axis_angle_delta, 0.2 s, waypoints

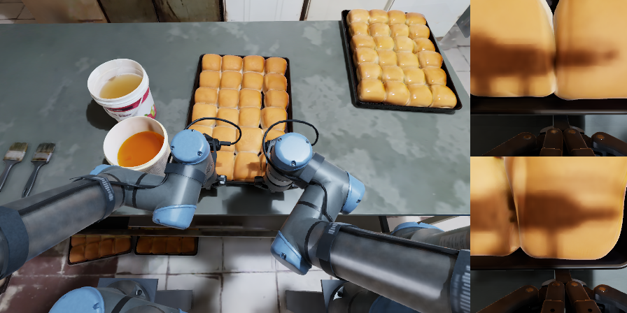R 334 -107 28, 12 -1 -99, -6 -100 0, 0. L 345 98 25, 12 0 -99, -7 -100 0, 0. Camera 63 -1 753, 47 2 -88, 1 -100 -2

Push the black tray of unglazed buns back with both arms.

right position: 1.7 -0.1 0.1; rotation: -0.06 -0.93 0.36 0.2; gripper: 0.0
left position: 1.8 0.0 0.1; rotation: -0.44 -0.90 -0.03 0.3
